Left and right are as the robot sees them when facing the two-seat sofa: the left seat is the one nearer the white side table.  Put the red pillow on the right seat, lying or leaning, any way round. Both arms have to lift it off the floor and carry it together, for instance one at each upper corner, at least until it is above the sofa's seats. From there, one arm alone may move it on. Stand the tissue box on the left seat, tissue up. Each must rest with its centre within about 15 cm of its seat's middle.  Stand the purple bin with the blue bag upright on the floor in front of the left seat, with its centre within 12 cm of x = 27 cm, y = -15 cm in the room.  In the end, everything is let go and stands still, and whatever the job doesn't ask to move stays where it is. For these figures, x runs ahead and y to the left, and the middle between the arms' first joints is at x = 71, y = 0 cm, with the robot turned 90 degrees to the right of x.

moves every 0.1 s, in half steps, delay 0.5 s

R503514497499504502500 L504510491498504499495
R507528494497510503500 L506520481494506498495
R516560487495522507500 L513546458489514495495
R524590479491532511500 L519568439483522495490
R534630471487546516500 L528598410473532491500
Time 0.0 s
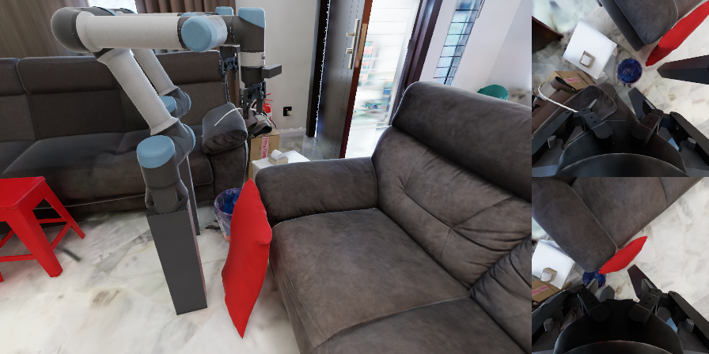C532 R490579468499600498456498410085 L456578589500600498456499410085

R540662465485558520500 L535622389468540489500
R545688458482566523500 L542640372462546487500
R549702455481572525500 L544652362460548486504
R549712455479574526500 L544658356459550485505
R549716453479576526500 L543660353459552485505
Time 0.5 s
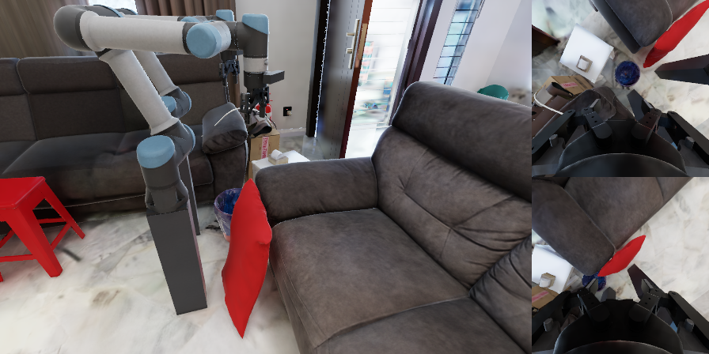C532 R492585467497600497449496414085 L458582585502600494452496413080

R540720456479572524500 L541662353457552484505
R531722456482568523500 L541662353457554484500
R510722459485556520500 L537662351457552484500
R492722462487546516500 L533664351459552485500
R476704469491532511500 L519664352462546487500
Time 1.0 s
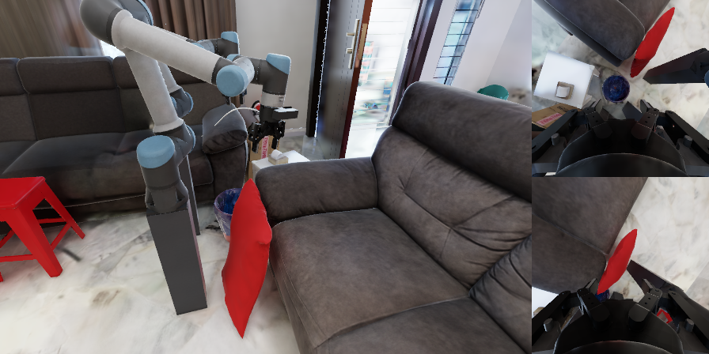C532 R500611460484598491425482437085 L465602566506596474433485428077

R463684474494522508500 L507666351468540489500
R460646481498512506500 L486664354476532490500
R462614487498506504500 L470664358481524492500
R471574492 L455648371487516495500
R478546495 L447634386492510499500
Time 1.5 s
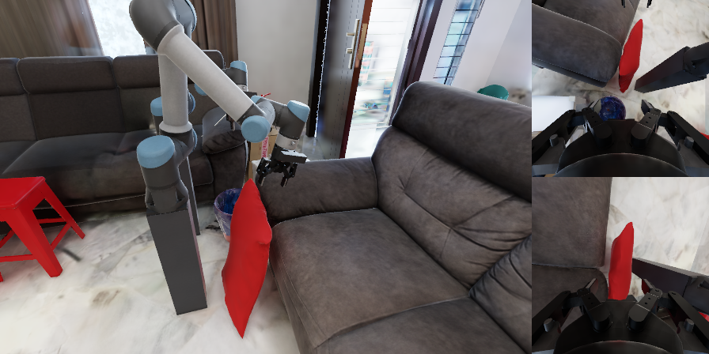C532 R505644454470595490411469466085 L473626543504588452414478453079

R484526498 L450606410496506500500
R489514500 L456582432
R491508501 L468554457
R491506501 L478534476
R494504500 L486520488
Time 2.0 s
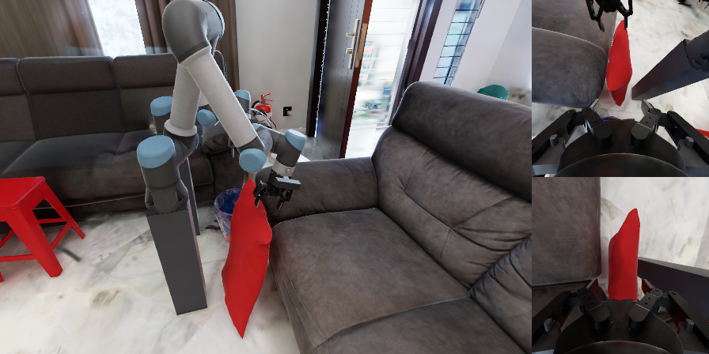C532 R501665451468594490410466473085 L472650521500581441407478470079

R494502500 L491512496
L494508500
L495506502
L495504502
L497502503
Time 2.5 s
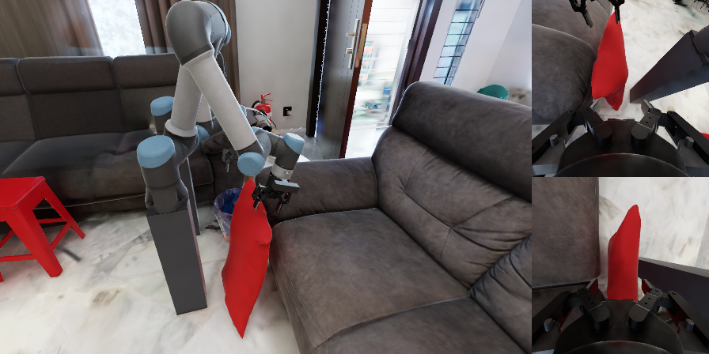C532 R500667451467594490410466473085 L467661511499580439406478473079

hold
hold
hold
hold
R496514498501502498500
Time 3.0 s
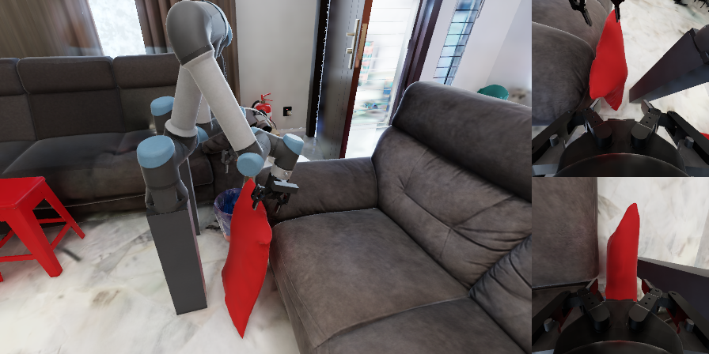C532 R499667451467594490410465473085 L466662511499580440407478472079

R491528496500504496500
R481552492500504494500
R473570491501504492500
R470582490502504494500
R469588492502502494500
R453570494503502493500
R439550497504502491500
R422526500503500486500
R410506502505500483500
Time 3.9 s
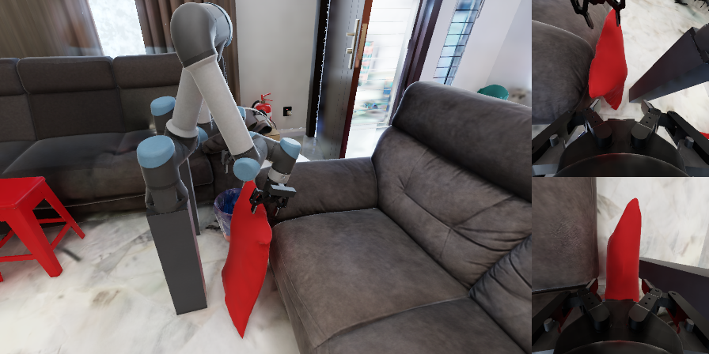C532 R497673450469595491409468474085 L466662511498580440407477472079

R412496503505500483460
R416490504505500483460
R438490505505500489460
R457490504503500493490
R474492506503500497460
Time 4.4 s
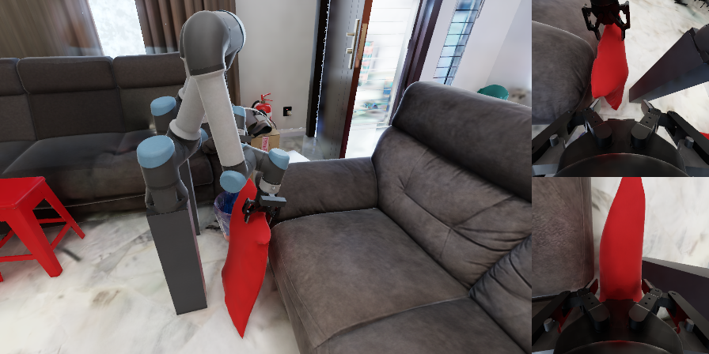C532 R490681449473596492407472475085 L466662511498580440407477472079

R484492507503500499460
R489494506502500501460
R491498505
R493500506
R494500504
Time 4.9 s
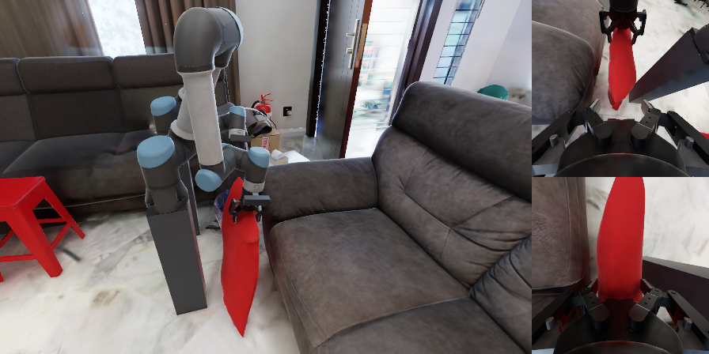C532 R480680449481598494405480474080 L466662511498580440407477472079

R494500504
R496500505
R496502505
R496502505
R496502505
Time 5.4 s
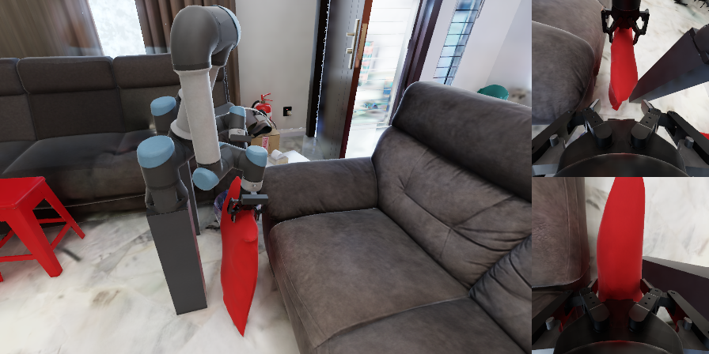C532 R479679449482598494405481474079 L466662511499580440407478472080

R496502505
R496502505
R496502505
R496502505
R496502505 L497510490501498498500
R496502505 L495518481502498494500
R496502505 L494536463502496490500
R496502505 L491552449503496488500
R496502505 L490560444503496488500
R496502505 L492564445502496490500
R496502505 L495564448503496493500
R496502505 L498562452
R496502505 L500558457
R496502505 L501554461
R496502505 L501540472500500500460
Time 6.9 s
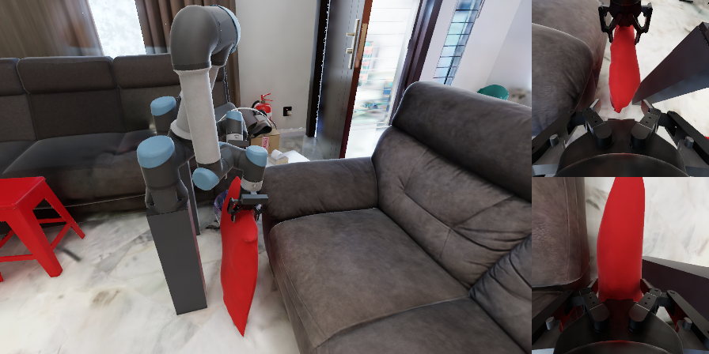C532 R479679449482598494405481474079 L466667506504580440406482471079

R496502505 L501528483500500500460
R496502505 L499516491500500500460
R496502505502500501460 L498510495
R496502505502500501460 L497504501501502503460
R495502507502500501460 L497508501502500501460
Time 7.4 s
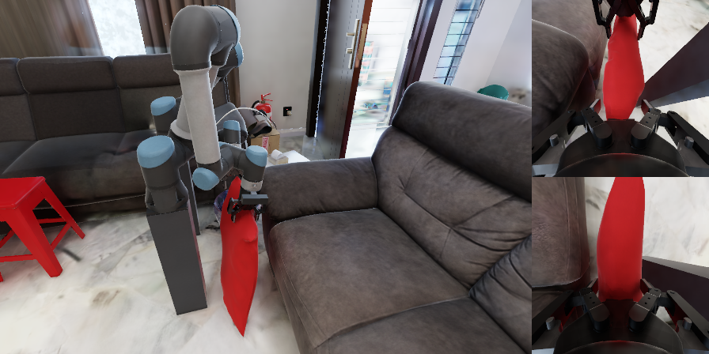C532 R479679449482598494405481474079 L466676498507581441406485469079

R495502507 L499508502502500501460
R495502507 L499508502502500501460
R495502507 L499508502502500501460
R495502507 L499508502
R495502507 L499508502
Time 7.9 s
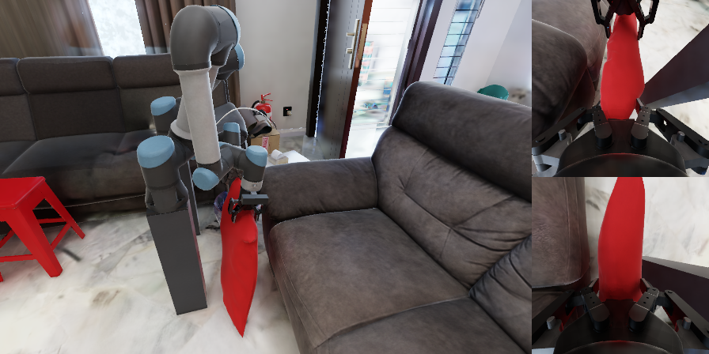C532 R479679449482598494405481474077 L466677497507580440406485469055

R495502507 L499508502
R495502507 L499508502
R495502507 L499506502
R495502507 L499504502
R495502507 L499502502
R495502507 L499500502
R495502507
R493502506 L499498502
R493502506
R493502506
R493502506
R493502506
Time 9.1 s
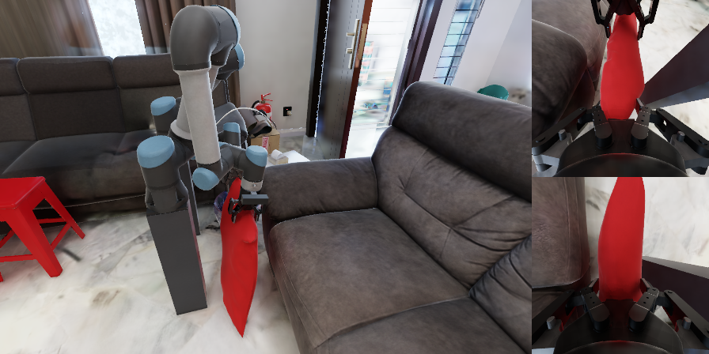C532 R479679449482598494405481474077 L466677497507580440406485469054

R495502507
R495502507
R493502506
R493502506
R493502506
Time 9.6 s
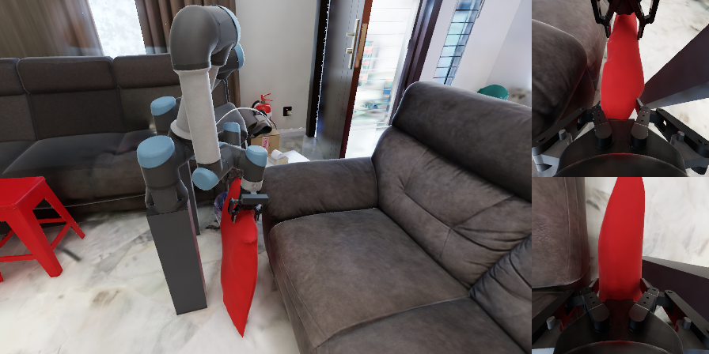C532 R479679449482598494405481474077 L465677497506580441406485469054

R493502506
R493502506
R493502506
R493502506
R499490502 L502484501
R503478497 L504470502
R506452492501500503490 L507444499499502502490
R510430487500502504490 L511424494
R512398481500502504460 L516394487500502504490
R516374476500502504460 L520370482
R517350475500502504460 L522350479500502506490
R518336473500502504460 L524336478
R520320472498502504460 L525320476
R520308472 L525308476
R522296472 L525298476
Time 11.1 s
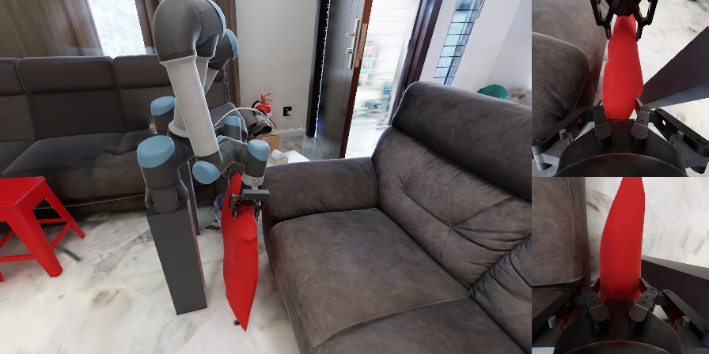C532 R480671448480598495405480475074 L467668497505580441406484470052

R522286472 L525288476
R521280474 L524282478
R520276473501500498490 L524280479501500498490
R518276477 L521278480
R515274478 L518276482
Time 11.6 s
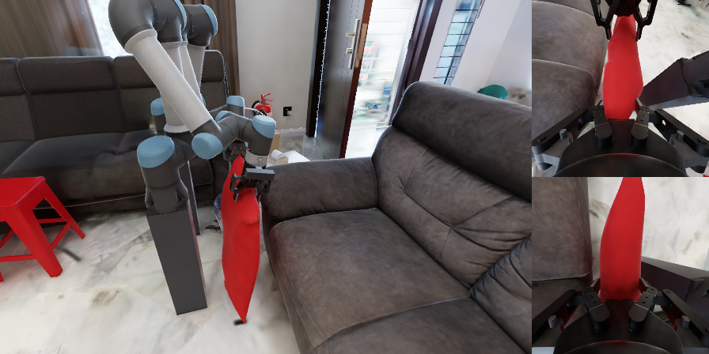C532 R483647444478597495406477476073 L470643493503581441406482471052

R515274480 L516276483
R512274481 L515276485
R511274483 L512276487
R509274484499500497490 L510276487
R508274486 L509274489
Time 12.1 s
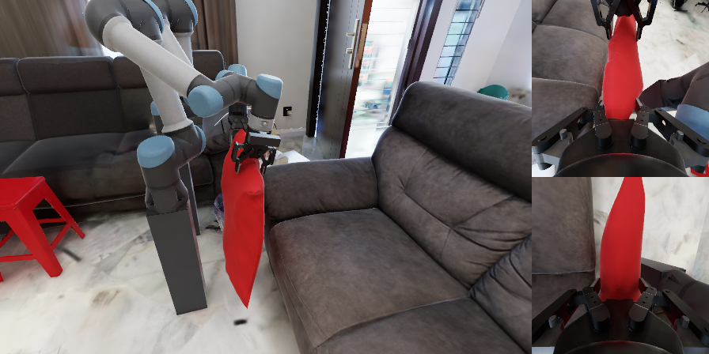C532 R487611440478597496406478476072 L474608489503581441406482471052

R508272486 L509274489
R511272485 L511276489501500498490
R512274486499500497490 L512276487
R528280479500500496490 L529282482500500496490
R541286474 L544288477
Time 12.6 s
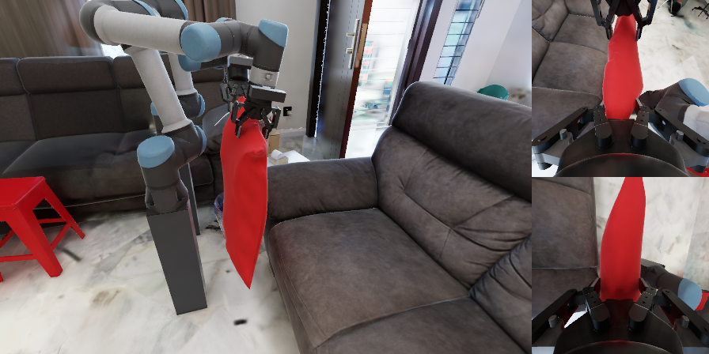C532 R489581437478597496405478476072 L476578486503581441406483471051

R579310461497502492490 L583318465497502492490
R610334448496504490490 L618346453495504491490
R647384437493506486490 L657402443494506489490
R674428429491506485490 L686450436493506486490
R690478427491508485490 L705502433491508485490
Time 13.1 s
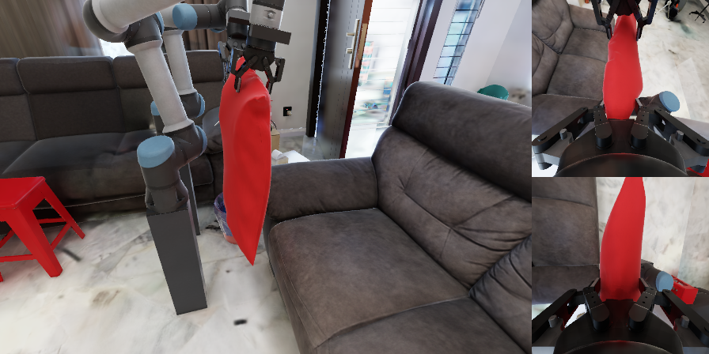C532 R492544435480598496405479476072 L479541484504581441405484471051

R700516424489508485490 L716540431491508485490
R702542425490508483490 L721568431491508485490
R702558425490508483490 L721584431491508485490
R691562429490508483490 L710586435491508485490
R681562434491508485490 L700586439491508485490
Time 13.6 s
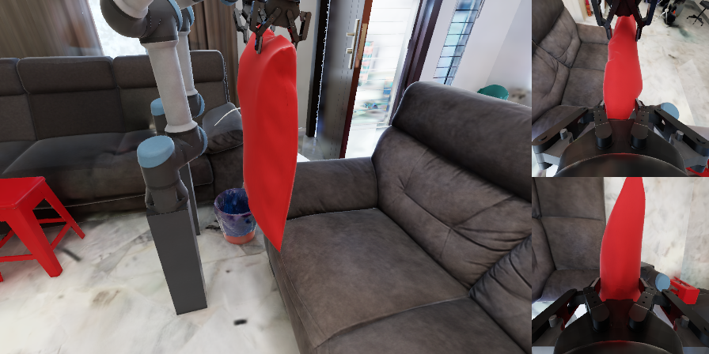C532 R508525427485599494404484479071 L496523477507579439404488474051

R658554442492508488490 L675578448493506486490
R639548451492506488490 L653568454494506489490
R609536460493504491490 L620556465495504491490
R586528470495504491490 L595544474496504494490
R558518480496502494490 L565530483
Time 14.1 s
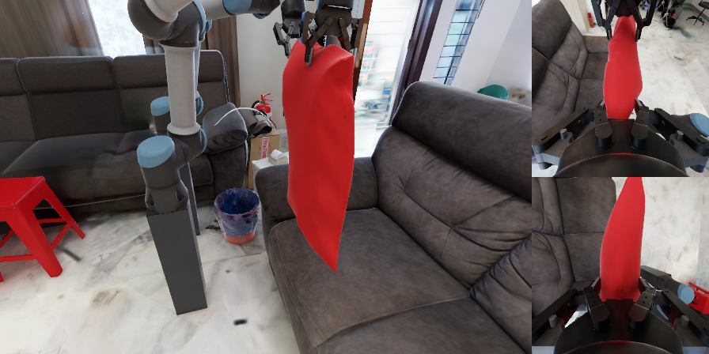C532 R540532415493599489402491484071 L530533465510575435402495479050

R536510487 L542520491
R521504491 L526514495
R512502496 L515510500
R508500497 L511508500
R505498498 L508508501
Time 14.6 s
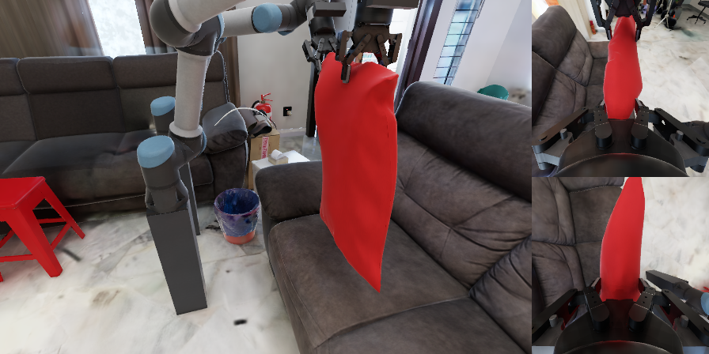C532 R556538409497599486401495487070 L548541460512573432402499482050

R504498500 L506506502
L503504503
L503504503
L503504503
L501504503
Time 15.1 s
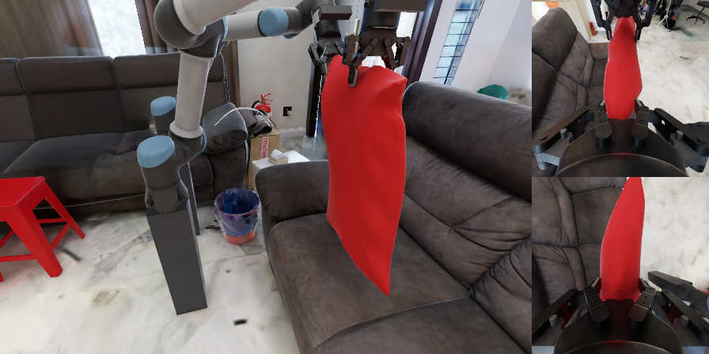C532 R560539408498599486401496488070 L552542458512572432401500483050

L501504503
L501504503
L501504503
L501504503
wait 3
L501502503500498500535
L501502503500498500535
L501502503500498500535
L499500502500498500535
L499498502500500500529
R500500500500500500460 L496496498500500500515
R500500500500500500460 L496494498
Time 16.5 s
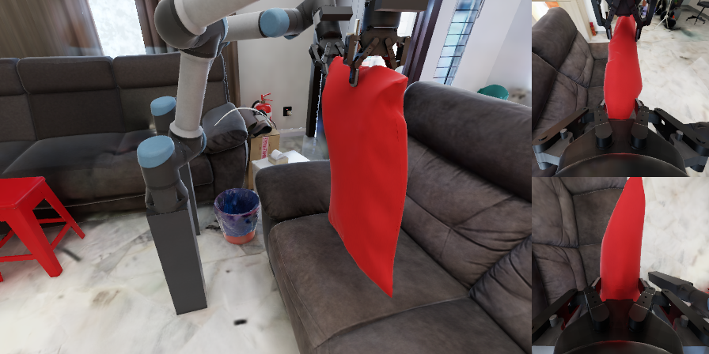C532 R560539408498599485401497487070 L552543458512572432401500483050

R500500500500500500460 L497494497
L497496497
L497496497
L497496497
L497496497
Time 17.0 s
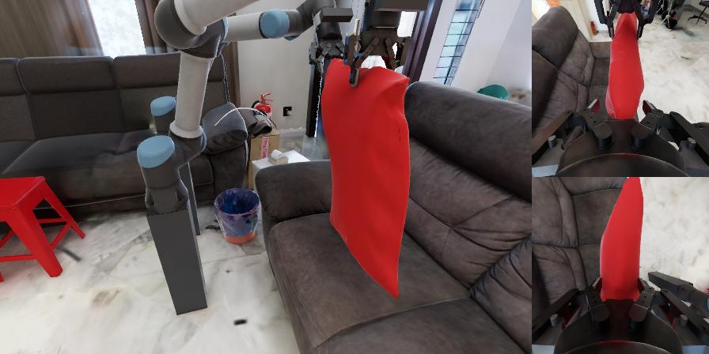C532 R560539408498599485401496487068 L553543459512572432402500482085

L497496497
L498498499
hold
L497496514
L495494528
L489488565
L484482597
L474486643501512498500
L466492678502524494500
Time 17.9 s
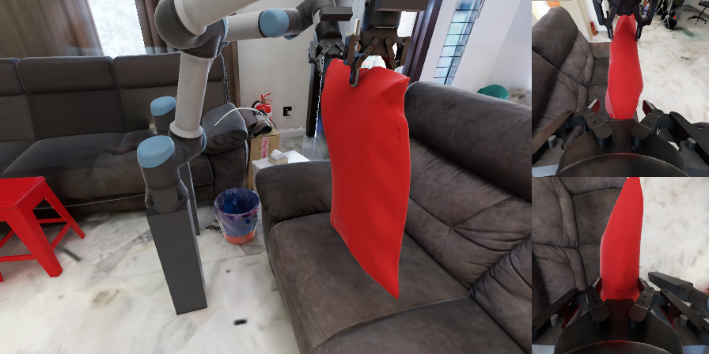C532 R560539408498599485401496487067 L552543459512572432402500482085

R500500500500504500490 L457518699504548491500
R500500500500506500490 L452542707505568487500
R501500498500514500490 L450566702507586483500
R501500498500520500490 L449582693508596481500
R502500496500528500490 L449592687506604481500
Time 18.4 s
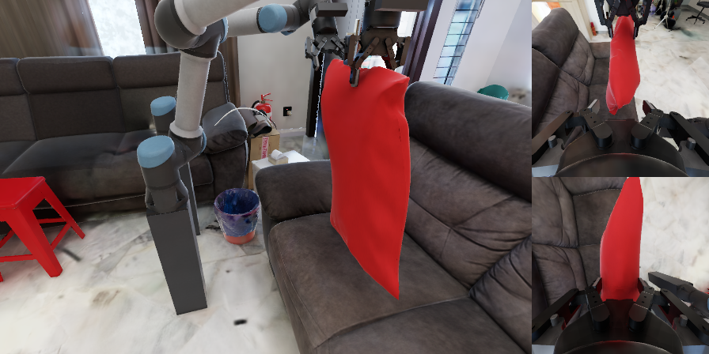C532 R560539408498599485401496487067 L550540471511572431401501485085

R502500494498534499490 L450596680506606479500
R502500494498542499490 L451602679506608481500
R503500493497550497490 L451604679506610481500
R503500493497558497490 L451606679508610481500
R504502491497566497490 L451606679508610481500
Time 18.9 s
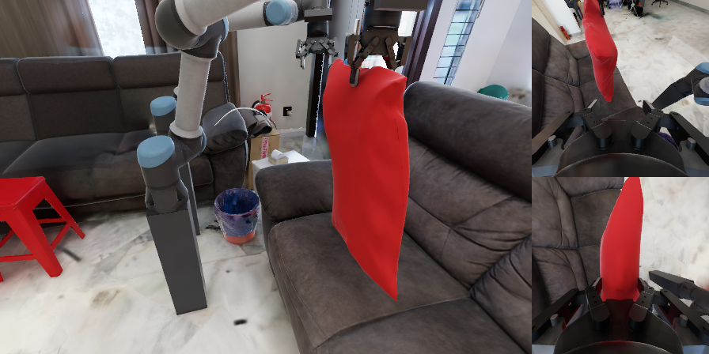C532 R560539408498599485400497492067 L543546498493575434402508520085

R504502491497572497490 L452606679508610481500
R505502489497576497490 L454606680508610481500
R505502489497578497490 L454606680508610481500
R505500487497578497490 L454606680508610481500
R503500486497578497490 L454606680510610480500
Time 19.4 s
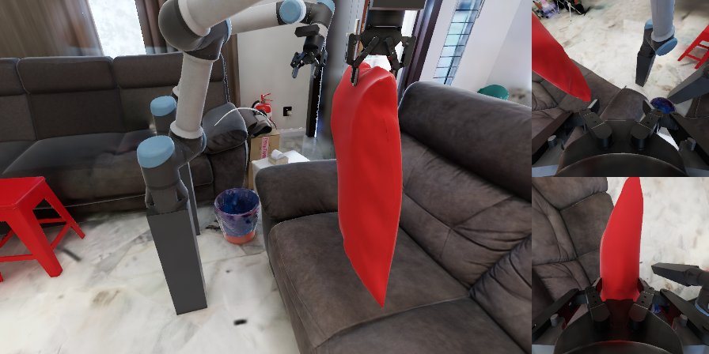C532 R561539407495599485402498518067 L535561527466580451434516573085

R503500486497580497490 L454604680510610480500
R503500486497578497490 L456608681508610480500
R503502488497578497490 L457612683508610480500
R503502488496574498490 L461626685508608480500
R505502489496570498490 L462640688510606480500
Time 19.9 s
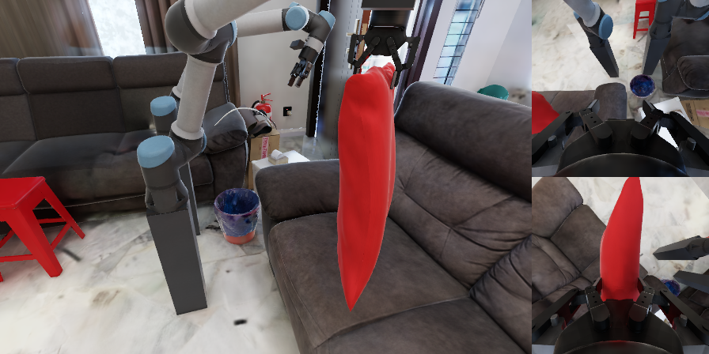C532 R561539406492599486414500552067 L528575551455586475480517596085

R504502491496562498490 L468658684509598482500
R504502491496556498490 L473672677509590484500
R501502492498548499490 L480688665508578486500
R501500492499540497490 L486698654507568488500
R500500494498532499490 L493708640506554490500
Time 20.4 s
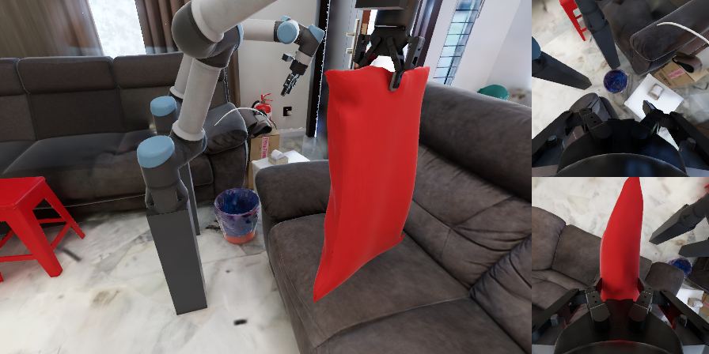C532 R562538404489599488442503581067 L522591577459591505538512592085

R500500494498524499490 L500718627504542491500
R500502496500516500490 L505726614502530494500
R500502496500510500490 L510734603502520496500
R499502497 L514736592503512499500
L515736584502508501500
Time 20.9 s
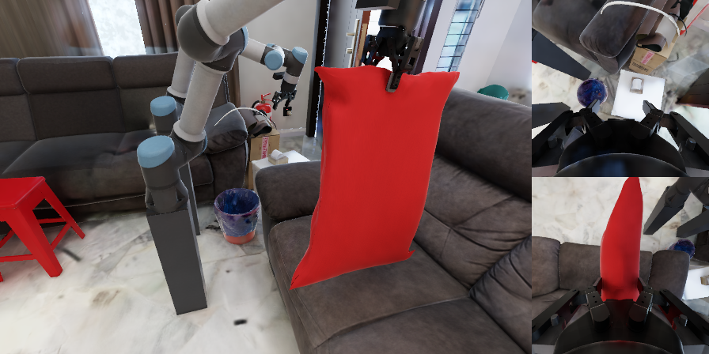C532 R563538403487599490467505594067 L519617602475594524575504566085

L515718575
L512698565
L508660553
L507626542
L501586529
